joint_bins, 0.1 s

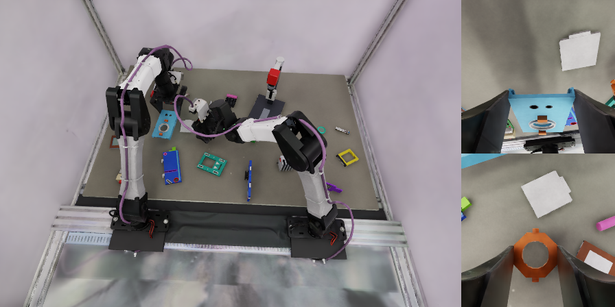R joints 48 123 79 10 -11 -11, 361 128 56, 40 73 -55, 88 -47 3, 49. L joints -5 135 125 -77 3 5, 434 262 84, 4 -7 -100, -17 -98 6, 73. Camera -192 -1 869, 49 1 -87, 4 -100 2

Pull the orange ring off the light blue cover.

129 130 127 131 129 128 101 129 128 122 132 126 143 172
